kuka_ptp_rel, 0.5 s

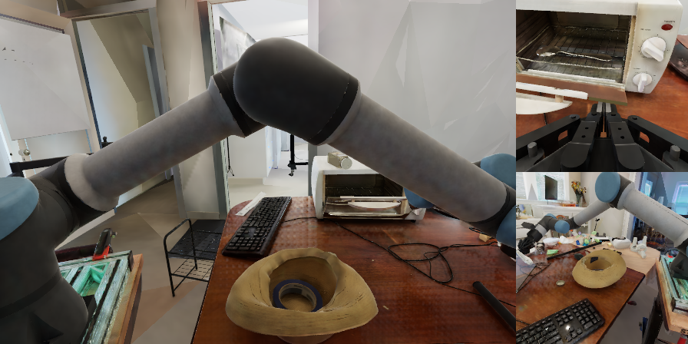R joints -190 -25 56 -126 -35 -84, 875 187 131, 18 80 -58, 97 -23 -1, 1. Camera 269 -379 455, 23 93 -28, 97 -25 -5

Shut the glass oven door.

PTP_REL {A1 1.46, A2 0.08, A3 -2.01, A4 -0.80, A5 -0.62, A6 3.59}
GRIP(0.5)
